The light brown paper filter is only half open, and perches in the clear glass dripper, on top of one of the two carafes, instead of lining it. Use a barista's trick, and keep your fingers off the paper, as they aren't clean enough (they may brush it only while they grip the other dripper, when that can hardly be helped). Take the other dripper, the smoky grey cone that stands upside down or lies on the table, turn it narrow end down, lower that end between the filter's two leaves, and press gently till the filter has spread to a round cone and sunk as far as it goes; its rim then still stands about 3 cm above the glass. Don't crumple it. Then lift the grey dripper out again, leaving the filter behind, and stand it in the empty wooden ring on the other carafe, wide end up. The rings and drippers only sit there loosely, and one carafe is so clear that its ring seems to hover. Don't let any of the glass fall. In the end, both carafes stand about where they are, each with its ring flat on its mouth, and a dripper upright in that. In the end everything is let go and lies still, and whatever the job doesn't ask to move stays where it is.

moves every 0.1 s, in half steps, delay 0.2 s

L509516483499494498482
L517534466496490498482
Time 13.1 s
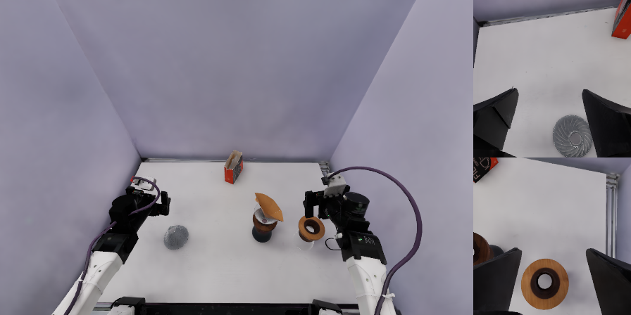C546 R571652345492542590599491513084 L419661355509531595599505488084

L523550449498484497487
L527548441499480496500
L517542444501474494500
L511542446502472493500
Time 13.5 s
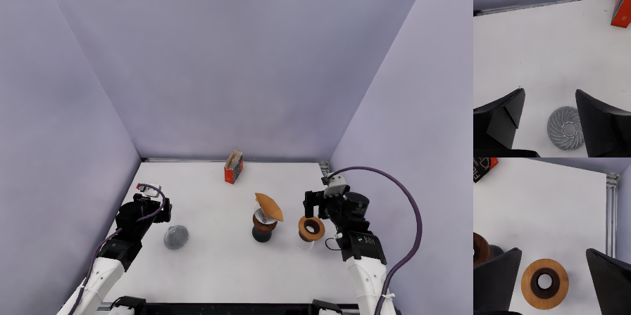C546 R571652345492542590599491513084 L424669348508535593599506489066

L505546445502468493500
L503550445501468494500
L499548447502468493500
L493544452502468493500
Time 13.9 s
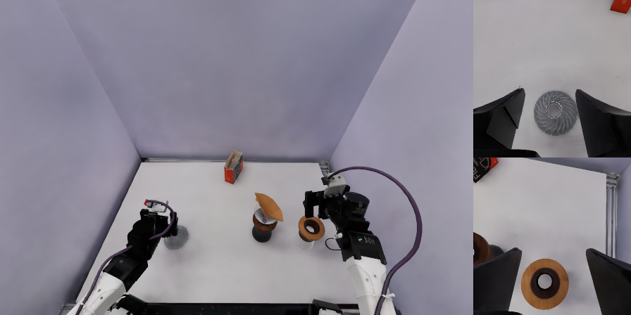C546 R571652345492542590599491513084 L430678338502535593600505496066

L487540457502470493500
L485532464501472494500
L483520475501476494500
L484520482502478496500
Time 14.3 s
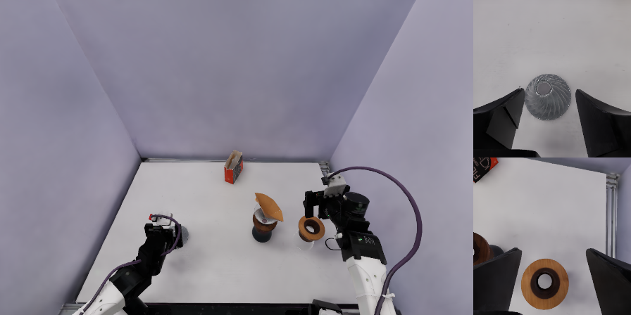C546 R571652345492542590599491513084 L432685331496536593600503503066

L483522488503482498500
L486524488502484499500
L488518491503486498500
L492510496505486496500
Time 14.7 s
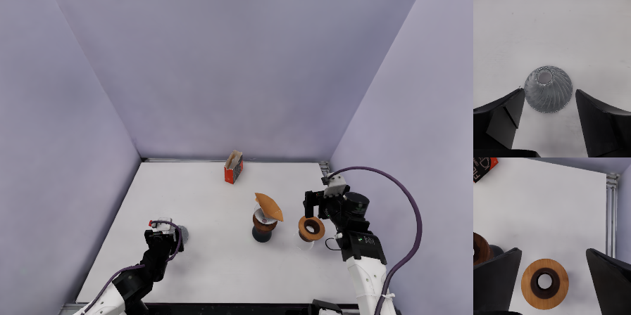C546 R571652345492542590599491513084 L431689328491537592600503509066

L493510498505486496500
L493512498505488496500
L494506499508488497500
L494502499508490497500
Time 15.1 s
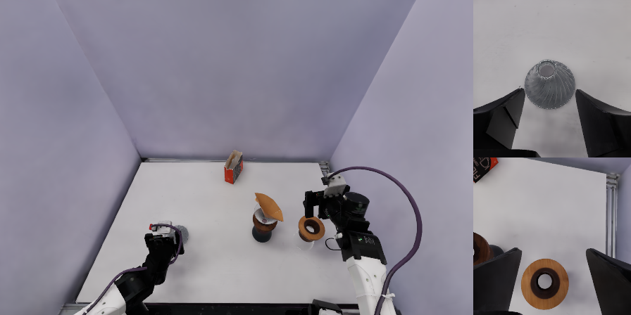C546 R571652345492542590599491513084 L431691327488537592599502512066

L495494504508492497500
L494492505508492497500
L494492505506492498500
L492494503506492498500
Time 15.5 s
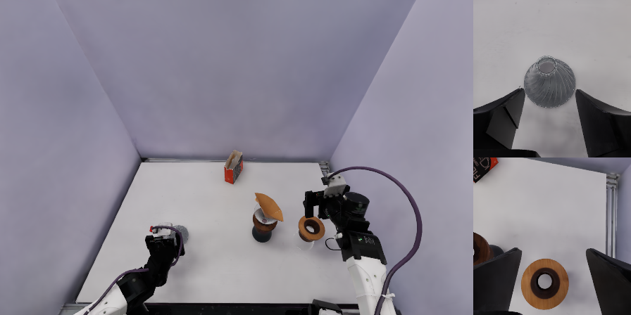C546 R571652345492542590599491513084 L431692327488536592599502513066

L495494504503494498500
L497496502
hold
hold
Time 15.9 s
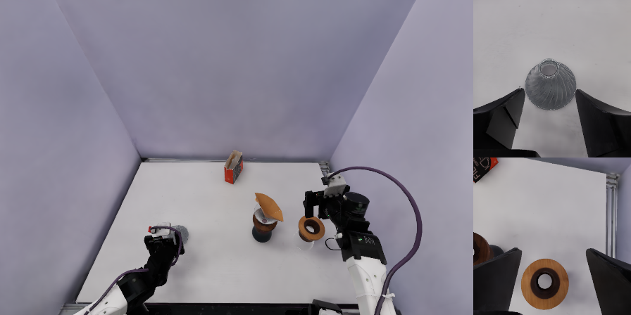C546 R571652345492542590599491513084 L430692327485534593599500516066

L497504512
L497508525
L496514541
L497520551
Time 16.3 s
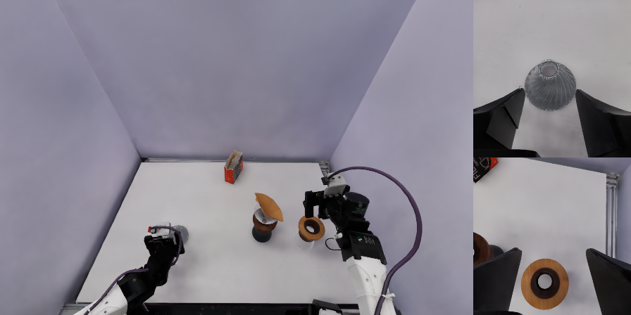C546 R571652345492542590599491513084 L430692328484534593598499517066

L504514545500510500500
L510506543502512499500
L514500537503514498500
L513496536505512496500
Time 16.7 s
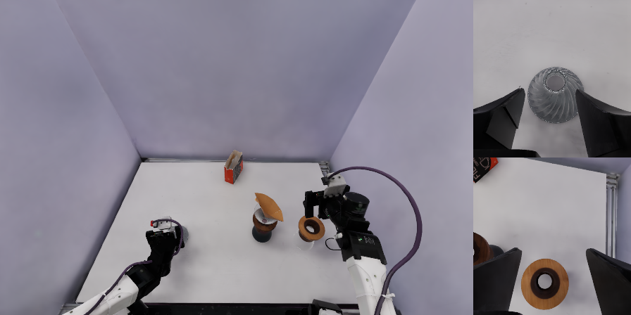C546 R571652345492542590599491513084 L427697334480537591598502521066

L512498531504512499500
L512494526504512499500
L510496523503510500500
L507498522502510499500
